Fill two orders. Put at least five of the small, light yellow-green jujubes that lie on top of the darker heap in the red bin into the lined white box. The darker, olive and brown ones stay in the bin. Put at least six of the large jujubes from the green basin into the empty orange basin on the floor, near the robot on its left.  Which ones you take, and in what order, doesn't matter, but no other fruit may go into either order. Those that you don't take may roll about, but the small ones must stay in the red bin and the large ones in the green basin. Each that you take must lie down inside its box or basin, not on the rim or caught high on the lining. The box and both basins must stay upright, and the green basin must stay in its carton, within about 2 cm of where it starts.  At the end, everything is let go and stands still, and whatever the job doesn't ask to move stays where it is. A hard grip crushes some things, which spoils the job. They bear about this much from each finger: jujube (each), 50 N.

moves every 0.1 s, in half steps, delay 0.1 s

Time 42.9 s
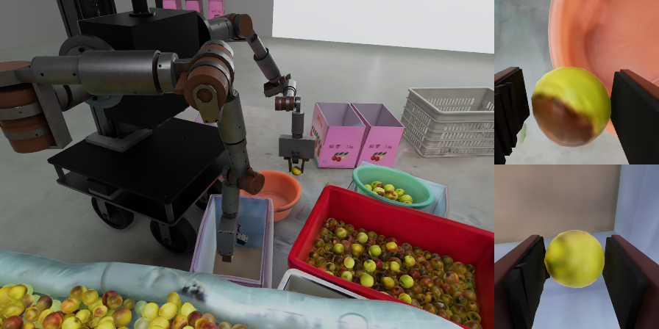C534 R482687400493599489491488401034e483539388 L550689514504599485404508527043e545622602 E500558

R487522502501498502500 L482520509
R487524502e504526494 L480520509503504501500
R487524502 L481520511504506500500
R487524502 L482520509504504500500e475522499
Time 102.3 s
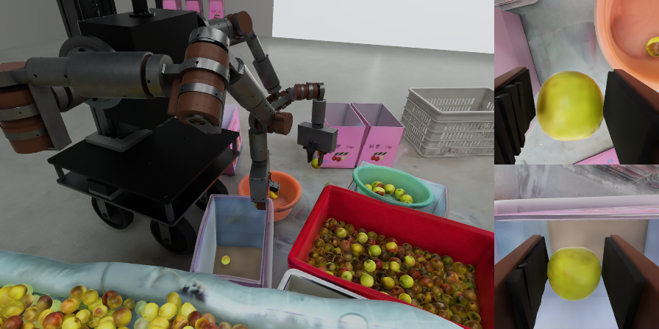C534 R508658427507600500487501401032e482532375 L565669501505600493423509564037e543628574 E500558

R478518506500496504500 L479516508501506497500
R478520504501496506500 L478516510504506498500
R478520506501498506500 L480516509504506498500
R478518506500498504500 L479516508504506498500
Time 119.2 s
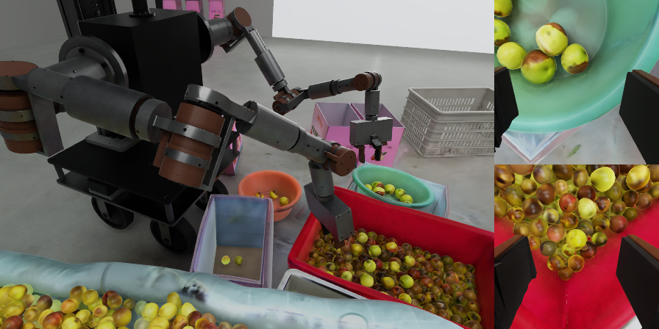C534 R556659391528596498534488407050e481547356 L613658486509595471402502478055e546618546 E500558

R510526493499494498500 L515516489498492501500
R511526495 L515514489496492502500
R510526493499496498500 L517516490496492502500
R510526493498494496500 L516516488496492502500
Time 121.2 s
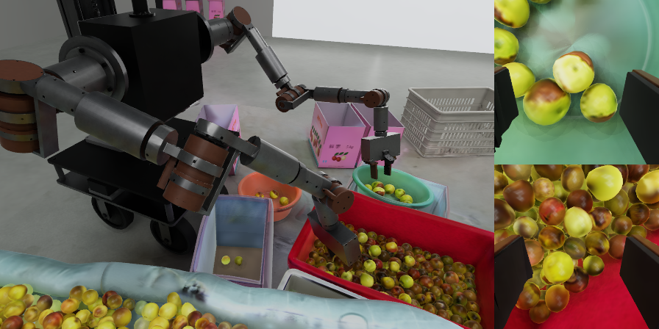C534 R563676387534594500542485411055e482562359 L623669478511593466408497461055e549613542 E500558

R501506502 L499506498
R500506500 L499506498
R502506499 L501506497
R502506499 L501506497
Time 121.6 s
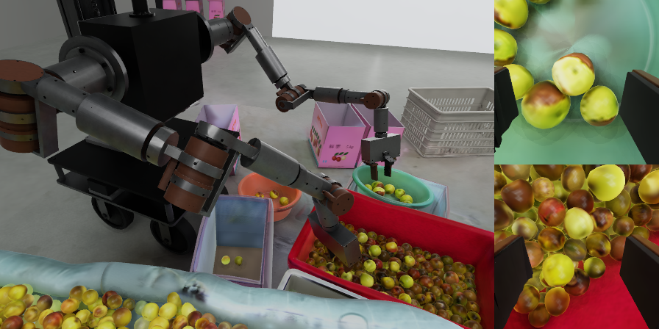C534 R564678387534594500542485411055e482564359 L623671478511593466408497461055e549612541 E500558

R503506501 L502504499
R501506502 L500504500
R500506500 L499506498
R502506499 L501506497
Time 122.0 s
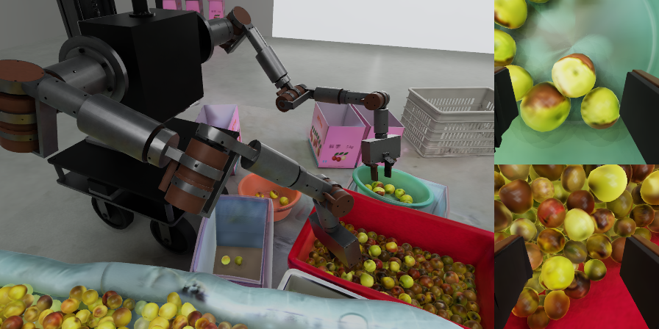C534 R564679387534594500542485411055e482565360 L623671477511593466408497461055e549612541 E500558

R502506499 L501504497
R502506499 L499504498
R500504500
hold
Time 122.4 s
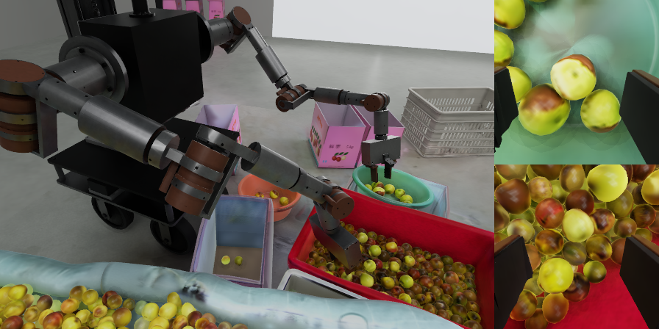C534 R564680387534594500542485411055e482566360 L623672477511593466408497461055e549612541 E500558

hold
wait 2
R507512501499498498500 L501512497500498500507
R514522502498498496500 L501524493500498500507
R512526503500500496500 L500526491
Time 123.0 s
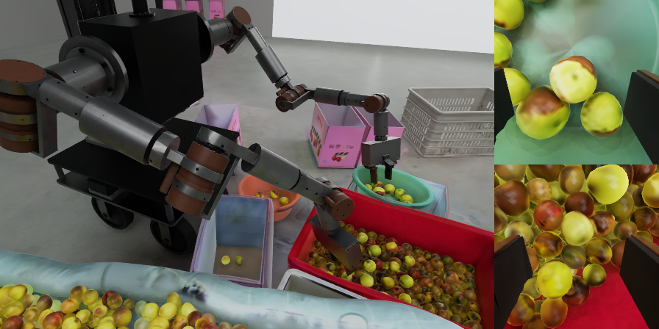C534 R566681387535594500542484411055e482568361 L624674476512593466408497461061e549612541 E500558

R512524503 L500526491
R512526501499500498500 L500526491
R511526504 L501524493
R508524503 L503522492
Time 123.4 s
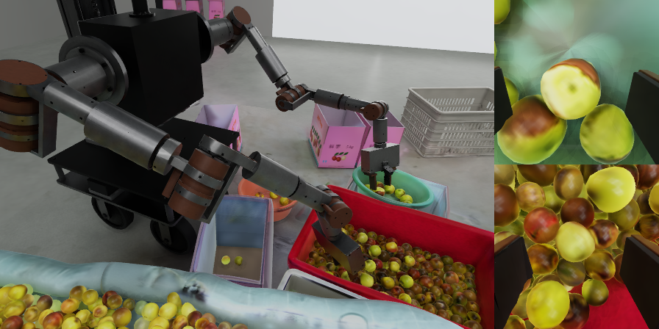C534 R568686387537593499542482411055e482573364 L624679475512593466408497460062e549611539 E500558

R508522503 L503520492
R504518500 L502514495
R503514501 L501510497
R504510500 L501508497
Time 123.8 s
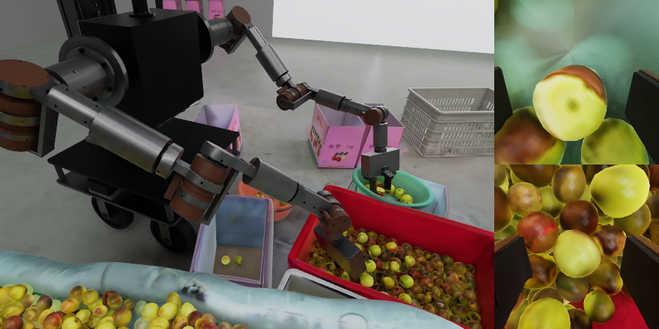C534 R570690388538593499542482411055e482579368 L624683473512593466408497460062e550609538 E500558

R503510501 L500510496
R504512503 L500510496
R503512501 L501508497
R503510501e500504513 L503510496
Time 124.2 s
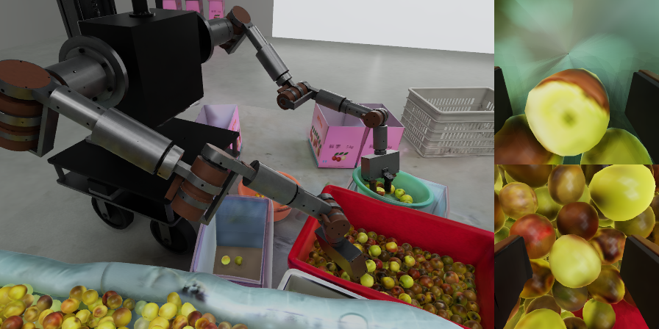C534 R571692388538593499542482411055e481582371 L625685472512593466408497461062e550608537 E500558

R503510501 L502510495
R502506499499500498495 L499506498500500500495
R500504500499500498495 L500500500500500500495
R500502500500500500491 L500500500500500500491
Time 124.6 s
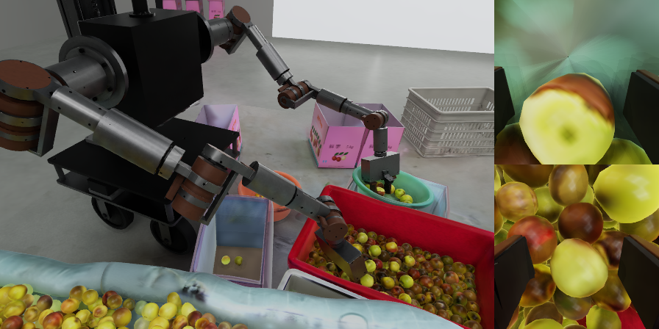C534 R572694388538593500542482411052e481583373 L625687472512593466408497461059e551606536 E500558

R500500500500500500491 L500500500500500500491
R500500500500500500491 L500502500500500500491
R500500500500500500491 L500500500500500500491
R500502500500500500491 L500500500500500500491
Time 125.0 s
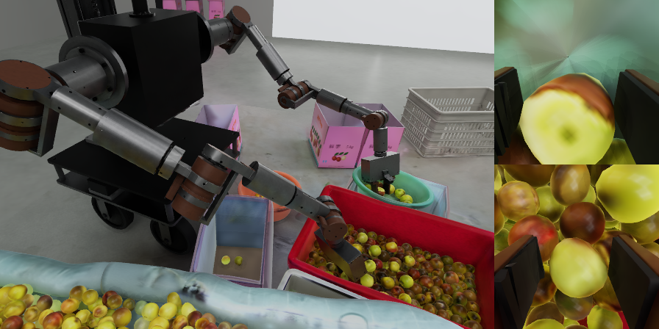C534 R572694388538593499542482411039e481583373 L625687472512593466408497461047e551607536 E500558

R500500500500500500491 L500502500500500500491
R498502501500500500491 L500500500500500500491
R502500499500500500491 L500500500500500500495
R500500500500500500495 L500502500500500500495
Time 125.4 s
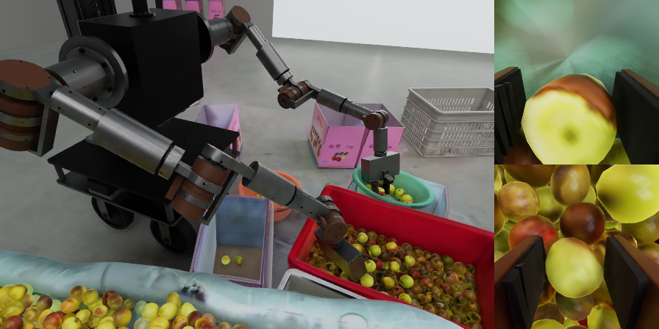C534 R572694388538592499542482411034e481583373 L625687472512593466408497461044e551607536 E500558

R500500500500500500495 L500500500500500500495
R499490498500500500495 L501488502500500500505
R500478500500500500505 L504478503
R502472499 L505474502
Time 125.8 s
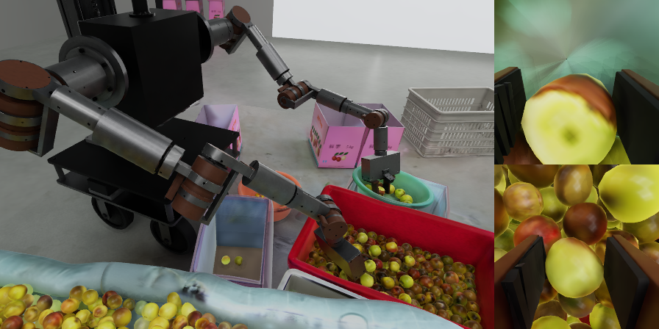C534 R571693389538593500542483411034e482581372 L625685472512593466408497461044e551607537 E500558

R502470499 L504474503
R501470497 L504474503
R501472497 L505474502
R501472497 L505474502
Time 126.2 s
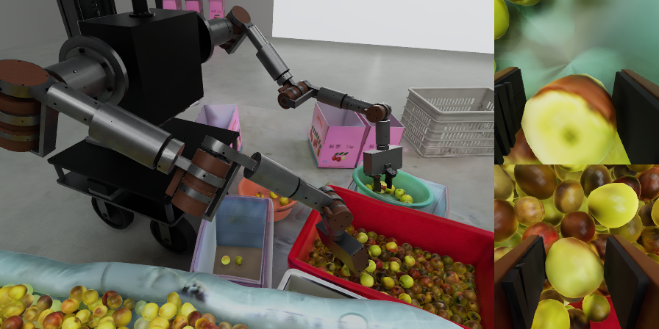C534 R572686389538592500542483411034e483575369 L625679472511593466408497461044e551607537 E500558

R502472499 L504474503
R502472499 L504472503
R502472499 L505474502
R501484497 L504486500
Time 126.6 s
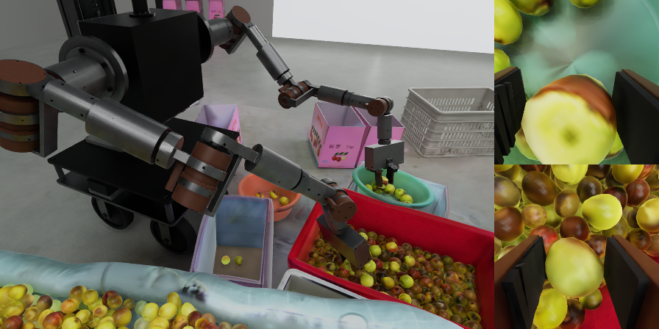C534 R572680389538592500542482411034e483570367 L626674473511593466408497461044e551607538 E500558

R502496499
hold
hold
R492492502501502502500 L491492504
R485484501502504504500 L484484508501500502500
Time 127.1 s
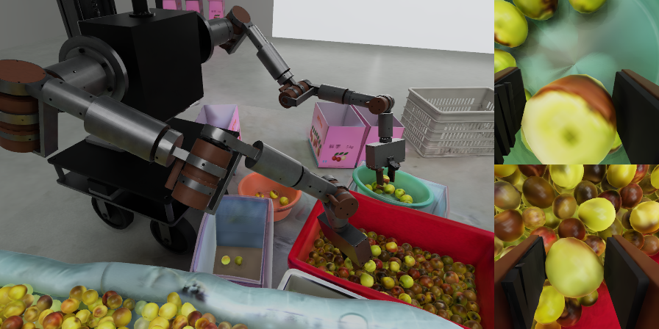C534 R571679389538593500542483411034e483568366 L626672473512593466408497461044e551607538 E500558

R486478502 L483482506
R486478502501504502500 L482484509502500504500
R484480503502506504500 L482484509
R485480501 L482484509
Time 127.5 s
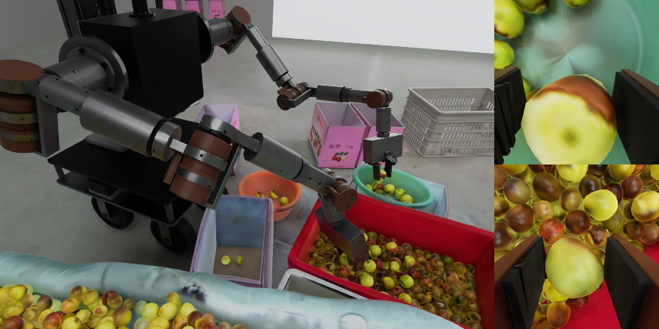C534 R568675389536593500539485409034e483562364 L622668475510594467408496461044e550610539 E500558

R485478501499504503500 L482486509501498502500
R485478501500504504500 L482486509
R486480502501504502500 L479484508499500503500
R485480501501504502500 L479486508
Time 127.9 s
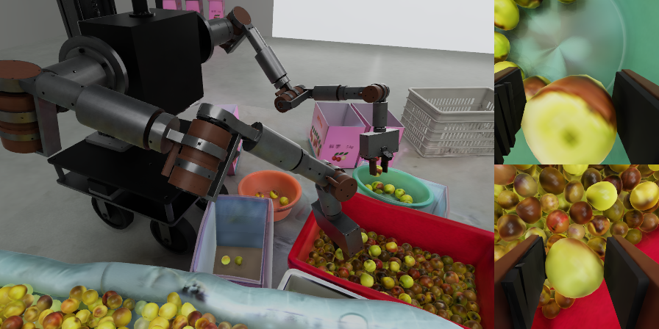C534 R564670390533594499537486408034e483557362 L618664477509594467408495460044e548613540 E500558

R484480503502504504500 L480486509501498502500
R484480503 L480486509
R484482503501504502500 L479488508501500502500
R481482502500506504500 L477490508
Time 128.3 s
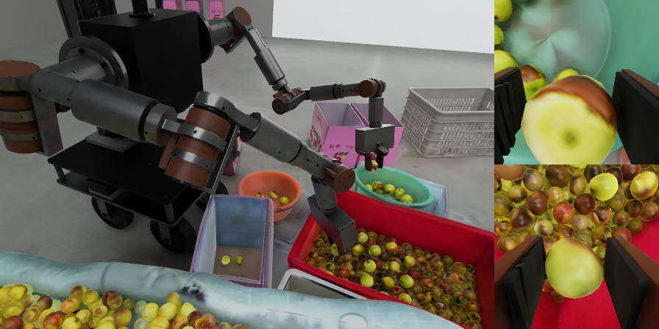C534 R560666391531595499534488407034e483551361 L614660479508594468409494459044e545616541 E500558

R481482502 L477490508502500504500
R482482504501504502500 L477492508
R481484502 L477488508
R483484501501504502500 L477490508501498502500
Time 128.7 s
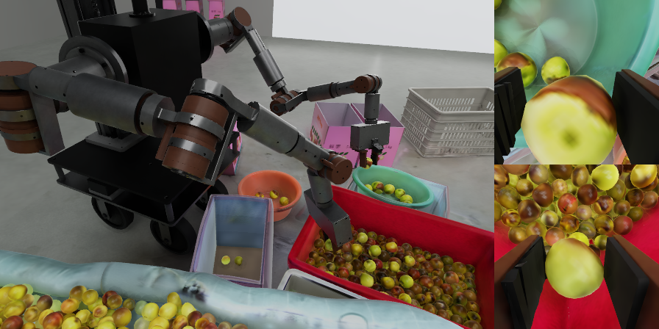C534 R556663391529596498531489406034e482546360 L609658481506595469409492459044e543618541 E500558

R481484502502504504500 L477494508
R479486503502504504500 L476496509499500503500
R478486504500504504500 L473498508
R479486503499504503500 L475498508501498502500
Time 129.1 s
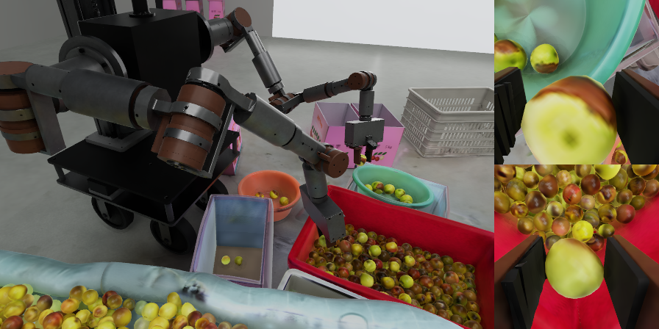C534 R551660392526596498528490405034e481542359 L604656483504595469409491459044e541620541 E500558

R479486503501506502500 L475498508502498504500
R479488503 L476498509
R479490503501504502500 L476500509
R475492503502504504500 L475504508501500502500
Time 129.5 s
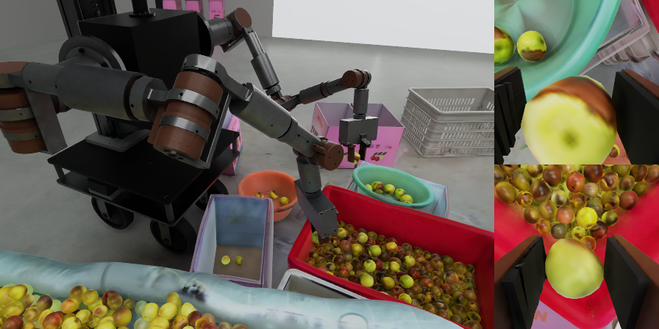C534 R546657393524597497525491404034e480537359 L598655485503595470410489458044e538623541 E500558

R475492503500504504500 L472506507
R478492504500504504500 L475504508502500504500
R478492504501504502500 L473506508e493512512
R477492502501504502500 L475504508501498502500e492514515
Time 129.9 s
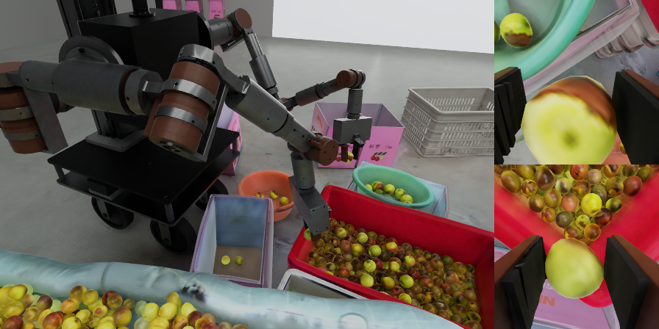C534 R542655394522598497523492403034e479534358 L593656487501596471410488457044e535626542 E500558

R475494503502504504500 L475510508
R478496504502504504500 L477510507501500502500
R476498505501504502500 L475512508
R476498505501506502500 L475512508501500502500
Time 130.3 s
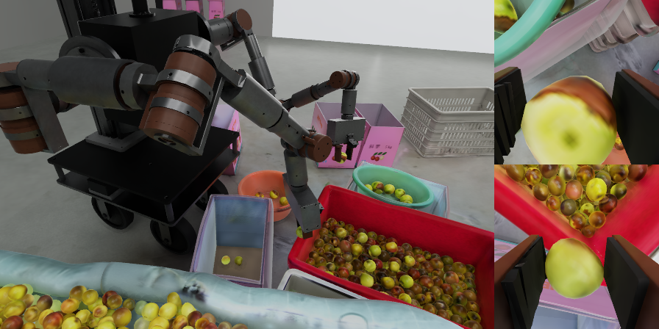C534 R536654395519598498519494402034e478531358 L587658488500596471411487457044e532629544 E500558

R473498504500504504500 L475512508502498504500
R477498502499504503500 L476512505
R476500505501504502500 L476514505499500503500e492514520
R474502506502504504500 L477516507e493514523
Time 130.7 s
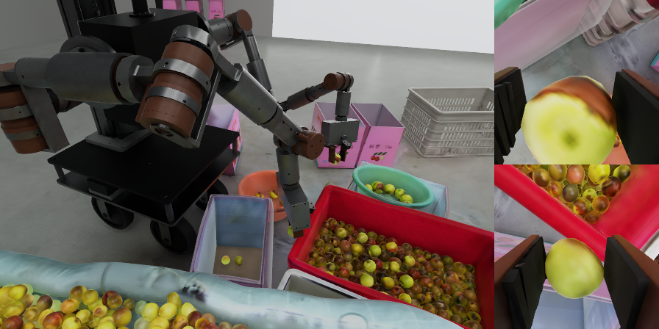C534 R530654395517599497515495401034e477528358 L582660490498596472411485456044e528632545 E500558

R475504503 L477516508501500502500
R475504503501504502500 L477516507502500504500
R475502503500504504500 L476516505
R478502504500504504500 L476516505501498502500
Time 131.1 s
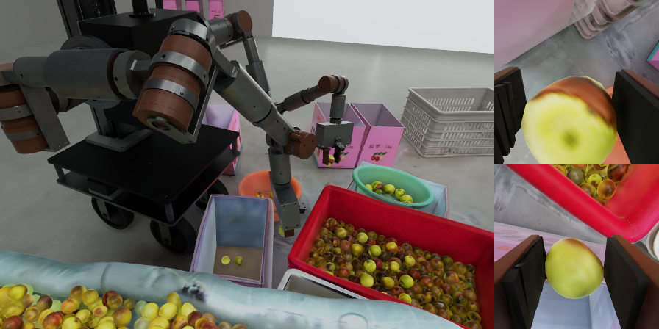C534 R524655396515599497512496401034e477527358 L577663491497596472412484456044e525634548 E500558

R478504504501504502500 L477518507e491512518
R475508503501504502500 L478518506502500504500e494510520
R475508503502504504500 L479518508
R475508503502504504500 L478516506
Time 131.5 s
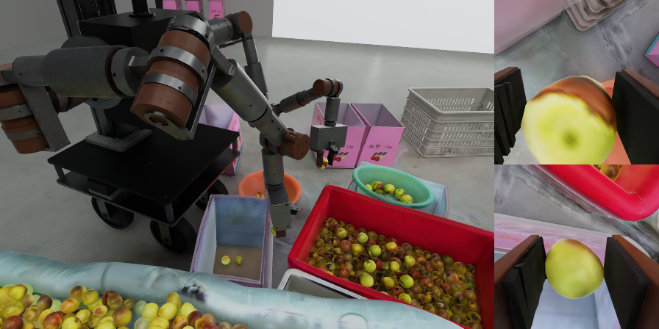C534 R519656397512599498509497400034e476525359 L572666492495596473412483455044e522637551 E500558

R476508505500504504500e500492513 L478518504501498502500
R478506504499504503500e501492515 L478518504
R479508501501504502500 L478518506502500504500e491510518
R477512502502504504500 L477518507e494508520
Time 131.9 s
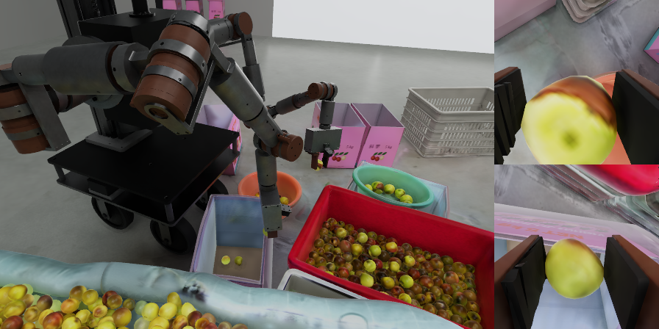C534 R513657398510600498505497400034e476524360 L567670494494596474413482454044e519639552 E500558

R478512504500504504500 L478516506
R476512505499504503500 L476518505501500502500
R476512505501504502500 L476518505502498504500
R477510502502504504500 L478518506
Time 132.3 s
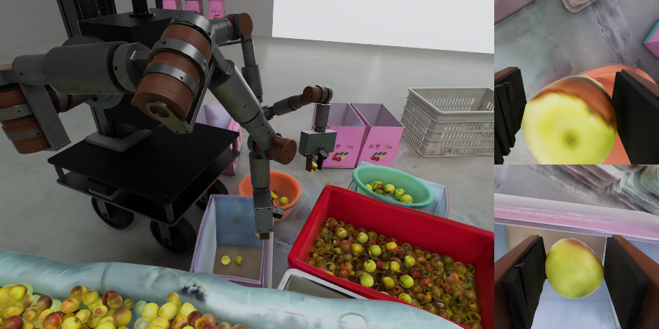C534 R509659399508600498502498400034e477525361 L563673495493596474413481454044e516641555 E500558

R479512503502504504500 L478518506501500502500
R479516503501504502500 L477518507502500504500e492508520
R479518503499504503500 L478518504e492508521
R479516503500504504500 L479518508501500502500
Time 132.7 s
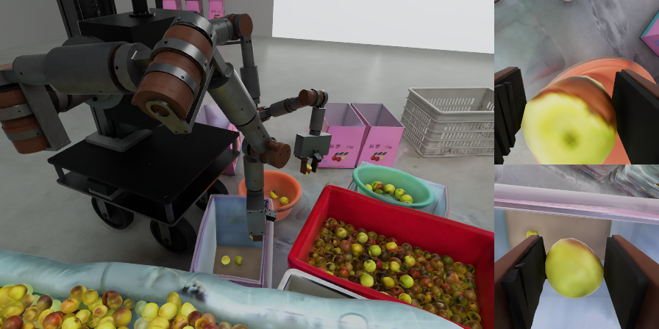C534 R504662399505600499499499400034e477525362 L558677496491596475414479453044e513643558 E500558

R478516504502504504500 L477518507
R479516503502504504500 L478518504502500504500
R481518502500504504500 L478518506
R484522503 L478516506501498502500
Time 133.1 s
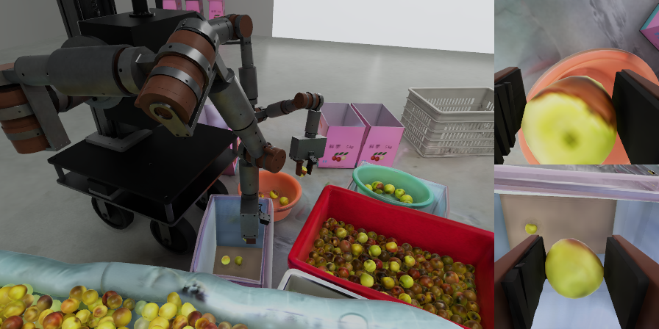C534 R499666400503600499495499400034e478527363 L553681497489596476415478453044e509645560 E500558

R484522503501504502500 L477518507
R483520501 L476518505499500503500e492506521
R483520501501502502500 L477518507500500504500e495506522
R484520503502504504500 L479518508
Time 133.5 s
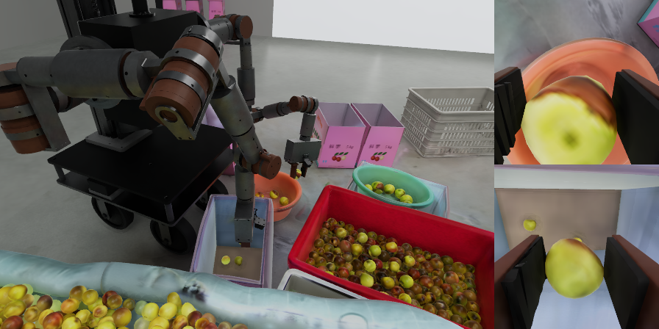C534 R496670400501600500493500400034e479530365 L548684498487596476416477452044e506646563 E500558

R486522502 L478516506501500502500
R487524502e506512522 L477518507502498504500
R487526502e508512525 L478518504
R489524501 L478516504
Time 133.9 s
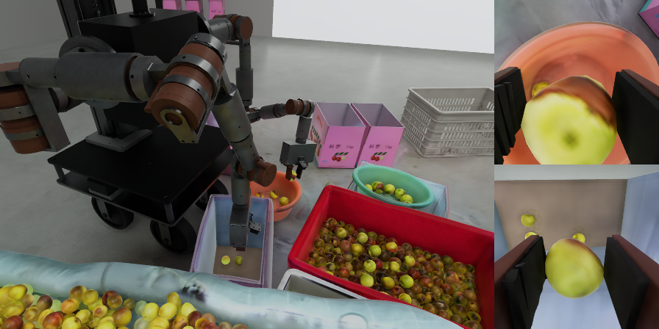C534 R493675401500600501491501400034e480533367 L544688500486596477416476451044e503647566 E500558

R487524502 L477518507502500504500e492504520
R488524503 L477518507e496504520
R492524502 L478518506
R494526501 L476518505501500502500
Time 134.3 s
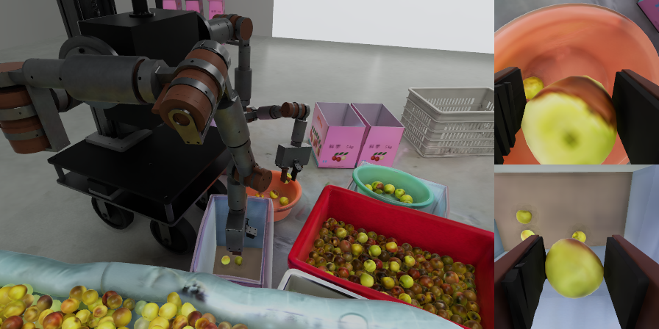C534 R490680402500600501491501400034e481536370 L539691500484596477417475451044e500648569 E500558

R494528501 L477516507502498504500
R492526502 L478516506
R492526502 L478518506
R494526501 L477518507502500504500
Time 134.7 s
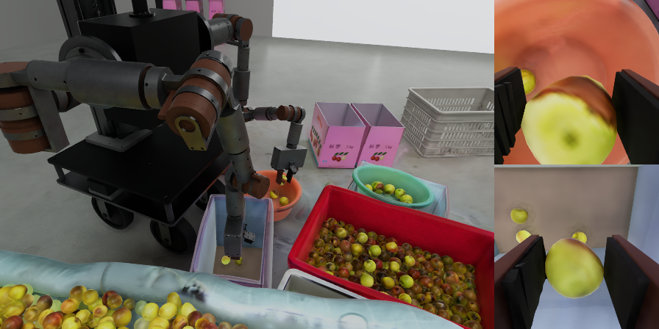C534 R489686402500600501491501400034e483541372 L534695502483596478418474450044e496649571 E500558

R494526501 L477518507e495502518
R496528502 L478516504e496502520
R498528501 L477518507501500502500
R496526502 L477518507502500504500
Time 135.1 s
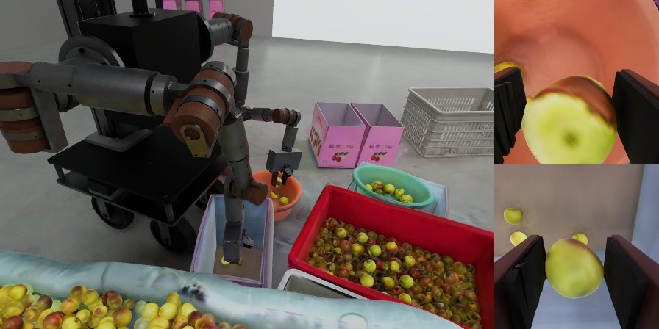C534 R488690402500600501491501400034e483545374 L530698502482596478418473449044e494649574 E500558

R496526502 L478518506
R496528502 L478516504501498502500
R497528499 L477518507
R498526501 L478518506502500504500e494502516
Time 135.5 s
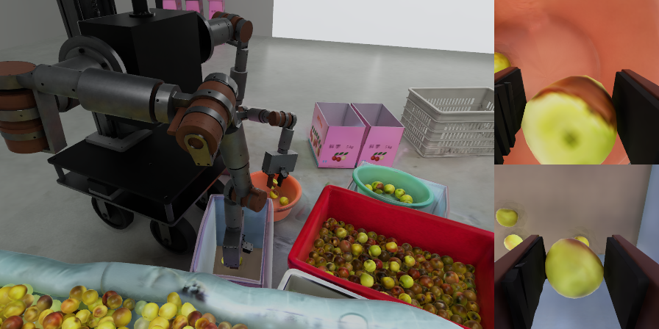C534 R487697402500600501491501400034e484551375 L525701504481596479419472448044e490650576 E500558

R500526500 L477518507e497500517
R500528500 L478518506501500502500
R498528501 L477518507
R498526501 L478516506502498504500
